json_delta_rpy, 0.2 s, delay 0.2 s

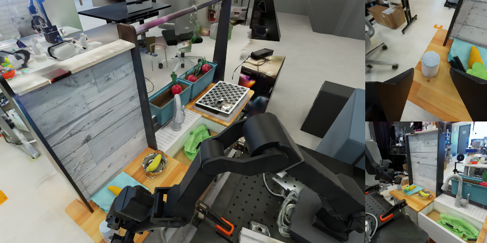R 450 293 85, 66 34 -67, 46 -89 1, 60. Camera 164 368 676, 45 -61 -65, -80 -59 0

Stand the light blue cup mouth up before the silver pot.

{"arm": {"position": {"x": 14.5, "y": 7.2, "z": -19.2}, "grip": 0.71}}
